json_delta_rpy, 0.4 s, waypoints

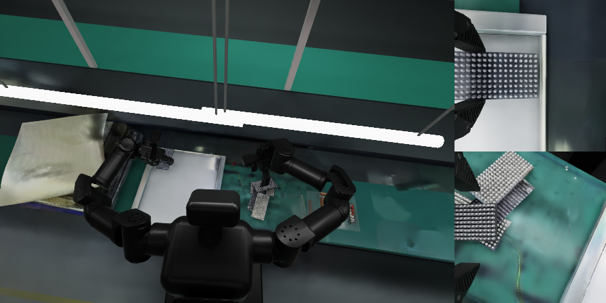R 392 -201 96, -22 6 -97, 90 40 -18, 95. L 485 314 57, 22 -4 -98, -9 -100 2, 68. Camera -147 -40 1260, 52 0 -86, 5 -100 2

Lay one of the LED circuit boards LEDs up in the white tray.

{"right": {"position": {"x": 0.5, "y": -7.6, "z": -1.6}, "rotation": {"roll": -1.2, "pitch": 0.1, "yaw": 0.5}, "grip": 0.87}, "left": {"position": {"x": 2.9, "y": 5.1, "z": -4.1}, "rotation": {"roll": 0.5, "pitch": -0.3, "yaw": 0.0}, "grip": 0.52}}
